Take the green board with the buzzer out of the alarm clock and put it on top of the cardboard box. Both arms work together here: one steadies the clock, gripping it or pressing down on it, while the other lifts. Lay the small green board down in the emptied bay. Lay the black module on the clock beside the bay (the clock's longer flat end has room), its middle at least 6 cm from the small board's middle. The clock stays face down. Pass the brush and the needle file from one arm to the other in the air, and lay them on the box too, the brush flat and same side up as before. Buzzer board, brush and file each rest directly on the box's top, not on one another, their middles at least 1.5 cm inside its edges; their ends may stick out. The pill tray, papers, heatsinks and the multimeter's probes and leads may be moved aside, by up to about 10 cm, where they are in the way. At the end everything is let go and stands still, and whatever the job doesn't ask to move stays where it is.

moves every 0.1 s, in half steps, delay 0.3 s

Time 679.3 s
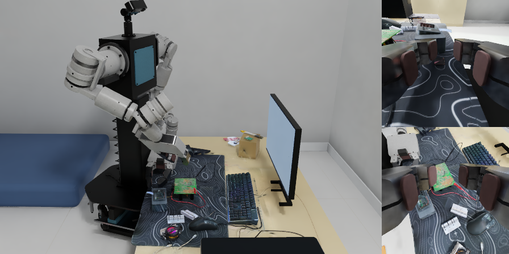C520 R488675622527567570592503461050e463623622 L453731665487524404401499513043e445666840

L509504495490496497500
L509504495491498499500
L511504494493496498500
L511504496495496498500
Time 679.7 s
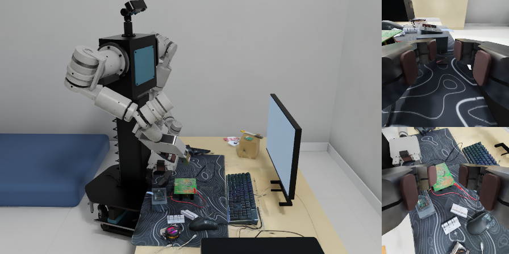C520 R488675622527567570592503461050e463623622 L454733664488519403401501512043e441666835

L508504497494498500500
L504504499
L506504498
L504502499496498499500
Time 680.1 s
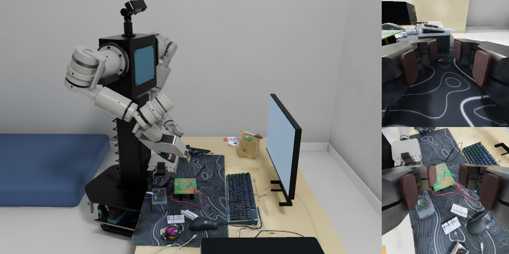C520 R488675622527567570592503461050e463623622 L455734664490515402401502511043e438667830

L504504499
L506506498496498499500
L504504499
L506504498496498499500
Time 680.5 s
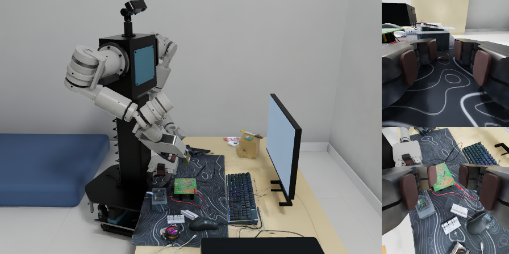C520 R488675622527567570592503461050e463623622 L455736664490513401401502511043e438667826

L504502499
L506500498
L500500500500500500500
L500500500500500500500
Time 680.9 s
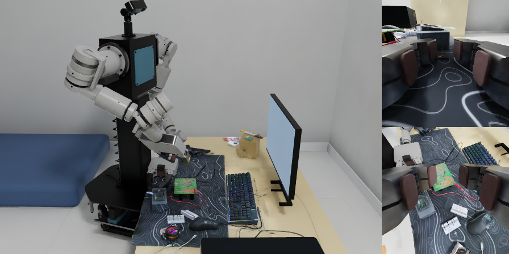C520 R488675622527567570592503461050e463623622 L454736663490510401401503511043e439667823

hold
hold
L502498499
L502498499
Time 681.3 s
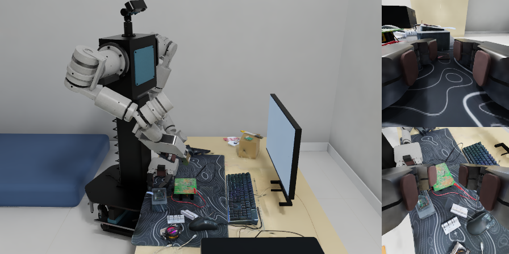C520 R488675622527567570592503461050e463623622 L455736663489510401401503511043e439667823

L504498501
L504496501
L504496499
L504498499502498499500
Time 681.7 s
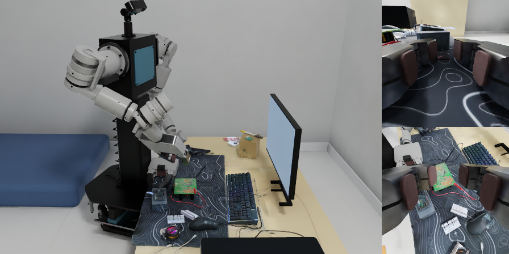C520 R488675622527567570592503461050e463623622 L454736663489510401401503511043e439667823

L502498499502498499494
L500498500500500500493
hold
hold
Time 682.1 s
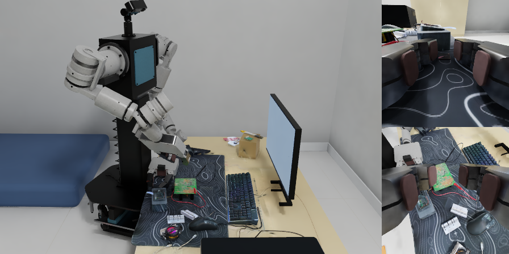C520 R488675622527567570592503461050e463623622 L455736663489511401401503511037e439667823

hold
hold
hold
hold
